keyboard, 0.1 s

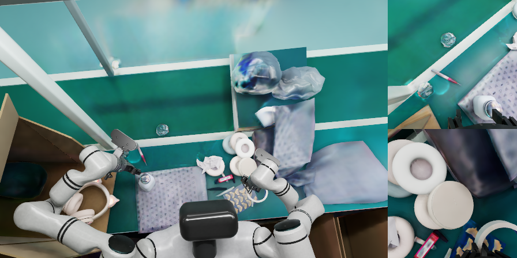R 228 1204 166, 1 100 0, 82 -1 -57, 10. L -255 1070 224, 10 98 14, 82 0 -57, 60. Camera 1272, -1 94 34, 100 1 0

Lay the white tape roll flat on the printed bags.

R> a12 w2 e2 x10
